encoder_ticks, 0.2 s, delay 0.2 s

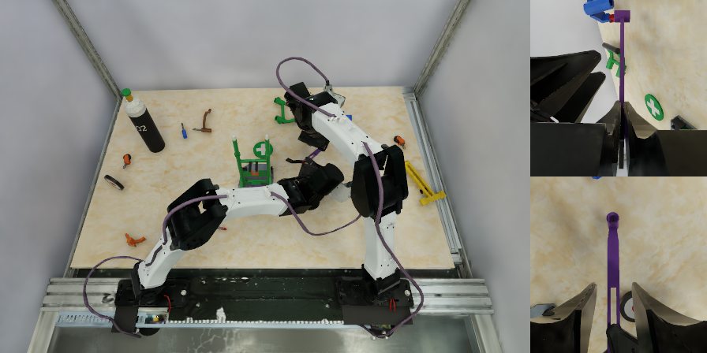R joints 27 117 104 -63 31 54, 419 -174 124, 41 -35 -85, -56 -83 7, 36. L joints -65 129 95 -3 -40 68, 363 -146 114, 84 -28 -47, -42 21 -88, 5. Camera -158 -46 946, 49 4 -87, 1 -100 -4
2353,3375,3236,1335,2395,2659,36,1307,3513,3128,2010,1588,2819,5

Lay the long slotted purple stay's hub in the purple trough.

2363,3369,3248,1314,2400,2666,37,1306,3513,3127,2015,1588,2817,0
